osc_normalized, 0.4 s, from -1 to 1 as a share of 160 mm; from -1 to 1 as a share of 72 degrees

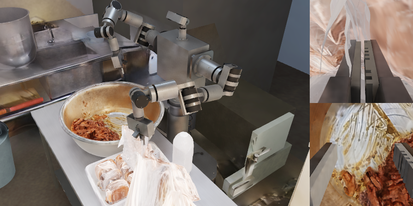R 329 -195 399, -14 17 -98, 60 80 6, 37. L 524 362 305, -3 13 -99, 24 -96 -14, 3. Camera 1127 1361 1354, -46 -68 -56, -83 56 0

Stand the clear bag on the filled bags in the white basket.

[0.000, 0.000, 0.000, 0.000, 0.000, 0.000, 0.05, -0.025, -0.014, 0.121, 0.000, 0.000, 0.000, 0.21]
